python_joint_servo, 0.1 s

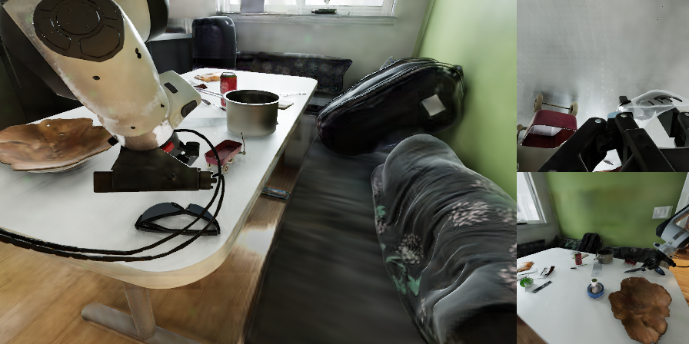R joints -70 50 55 -134 58 179 -134, 534 -62 36, 45 46 -77, -71 70 1, 32. Camera 280 -503 309, 67 55 -50, 65 -76 4
arm.servo_j([-1.228, 0.881, 0.968, -2.333, 1.004, 3.124, -2.345])
arm.gripper.move(0.032)

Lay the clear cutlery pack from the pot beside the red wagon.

arm.servo_j([-1.236, 0.921, 0.971, -2.327, 0.996, 3.158, -2.386])
arm.gripper.move(0.000)
